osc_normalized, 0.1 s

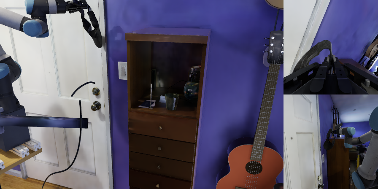R 180 456 514, 48 88 1, 79 -44 43, 6. Camera 1214 -542 493, -51 79 -35, 84 54 0

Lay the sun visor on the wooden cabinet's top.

[0.167, 0.034, 0.113, 0.022, -0.011, -0.039, 0.99]
